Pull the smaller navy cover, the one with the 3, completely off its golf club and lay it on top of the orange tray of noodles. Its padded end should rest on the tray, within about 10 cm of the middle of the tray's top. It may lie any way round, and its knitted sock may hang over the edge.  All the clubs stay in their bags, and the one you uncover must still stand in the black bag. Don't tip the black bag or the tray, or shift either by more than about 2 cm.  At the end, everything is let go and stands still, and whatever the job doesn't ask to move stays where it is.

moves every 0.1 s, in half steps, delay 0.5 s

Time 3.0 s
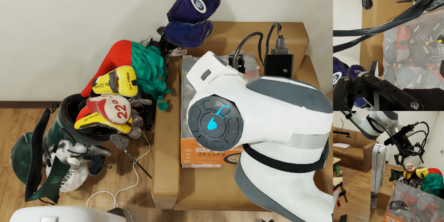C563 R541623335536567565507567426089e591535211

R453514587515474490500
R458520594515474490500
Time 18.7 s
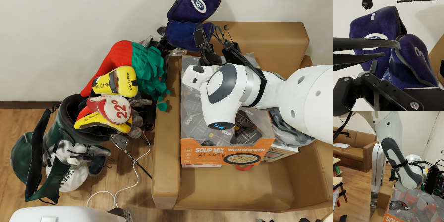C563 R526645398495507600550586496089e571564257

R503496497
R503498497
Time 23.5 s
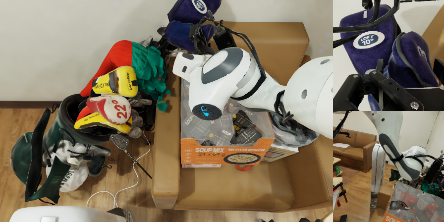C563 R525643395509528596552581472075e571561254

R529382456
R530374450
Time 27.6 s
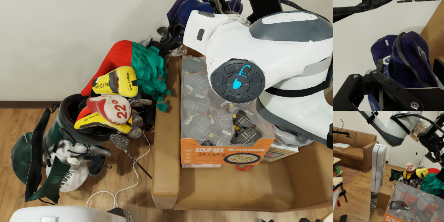C563 R532605372515544589552572455074e586539226

R543576464497504497490
R548572469
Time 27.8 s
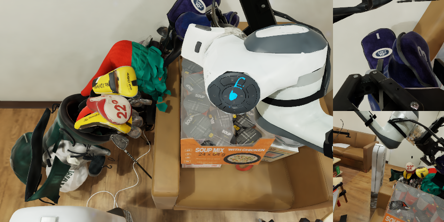C563 R531611368515547587553571453074e586539226

R564568472497504497490
R574562472496504499490
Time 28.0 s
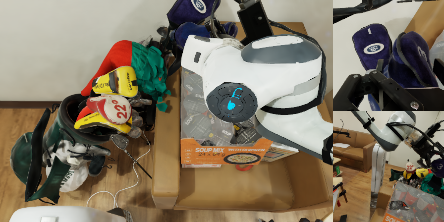C563 R532617365515549586553569451074e586539226

R573554474
R577552475496502501490
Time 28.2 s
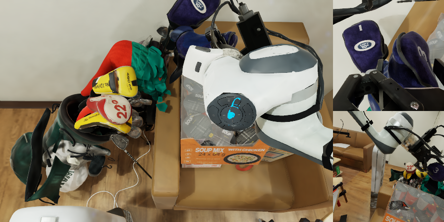C563 R533623363516551585553568449074e585539226

R582552475496500501490
R573544474496500501490
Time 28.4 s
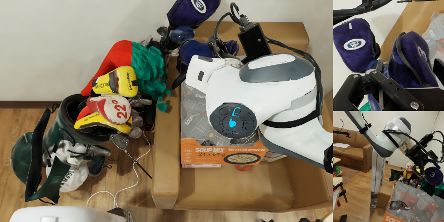C563 R536628361517552584554567448074e586539226

R575548477496500501490
R571552476496500501490
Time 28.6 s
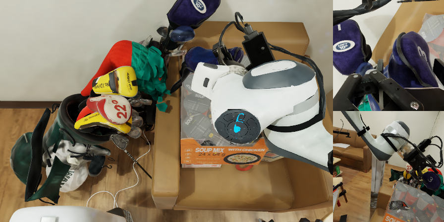C563 R541633360519553583554565446074e586539227

R555542480
R546546484498500501490
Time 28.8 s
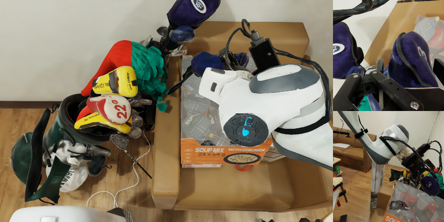C563 R546638359519554582554564445074e587539227

R535546487
R530546488498500501490
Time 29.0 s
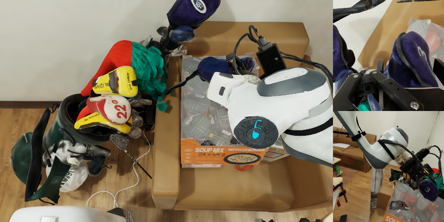C563 R551642358520556581554563444074e588539227

R522534489
R519530493
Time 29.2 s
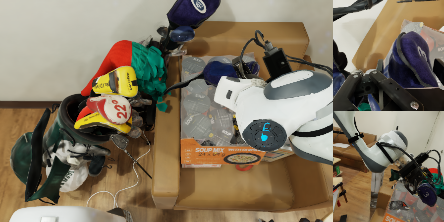C563 R556645357520557580554561443074e588539228

R514526494
R514524494
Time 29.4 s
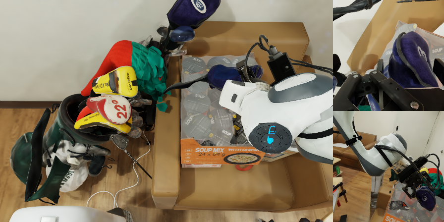C563 R559648356520557579554561442074e589540229

R512524493
R512518495
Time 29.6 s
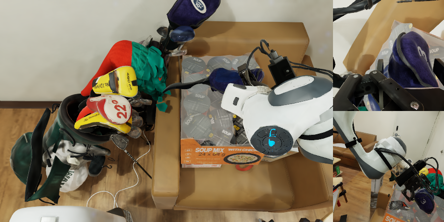C563 R561652355520558579555560442074e588540230

R512516495
R512516495
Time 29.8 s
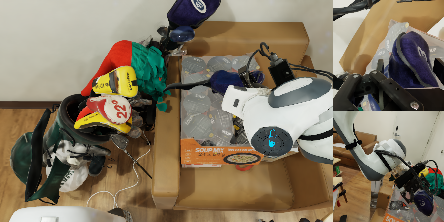C563 R562654355521559578555559441074e588541231

R511516497
R511514497
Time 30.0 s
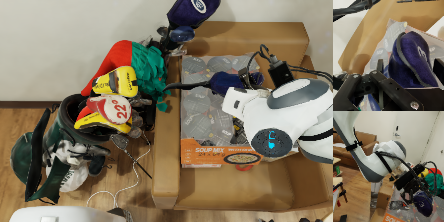C563 R562656355521559578555559441074e588541232

R509508496
R509504498
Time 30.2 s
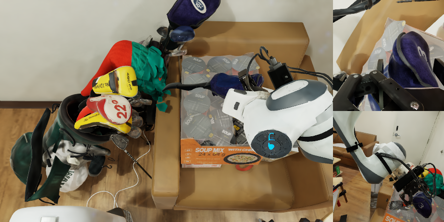C563 R563657355520559578555559441074e588541232

R507500498
R507498498
